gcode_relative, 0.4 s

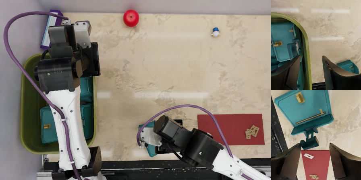R 221 42 150, -1 24 -97, 100 0 -1, 60. L 460 324 240, 40 -12 -91, 2 -99 14, 40. Camera 307 199 870, 12 -4 -99, -1 -100 4

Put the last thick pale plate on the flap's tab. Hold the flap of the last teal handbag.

T1 G91 G1 X-3.8 Y-18.5 Z13.6 A-1.3 B-1.3 C5.7 S60.2
T2 G91 G1 X-21.3 Y-42.0 Z-2.8 A-0.8 B4.3 C0.3 S40.4
